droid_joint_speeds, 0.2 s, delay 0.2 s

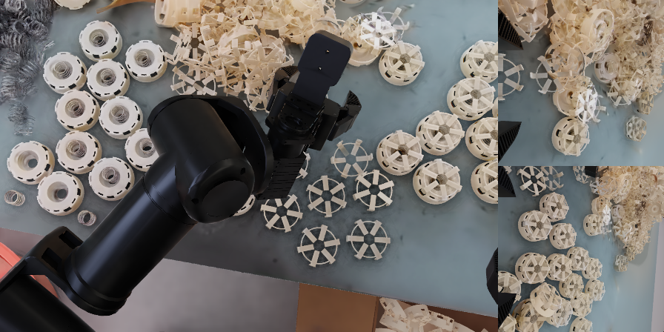R joints 25 -14 -30 -153 -6 72 40, 363 -332 141, 77 23 -60, 26 -96 -3, 94. L joints -30 1 -34 -93 47 63 43, 555 -61 62, 68 -22 -70, -30 -95 1, 77. Camera 258 1 745, 22 4 -97, 17 -98 0

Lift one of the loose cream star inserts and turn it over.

[0.00, 0.00, 0.00, 0.00, 0.00, 0.00, 0.00, 0.00, 0.00, 0.00, 0.02, -0.01, -0.01, 0.01, -0.01, 0.20]
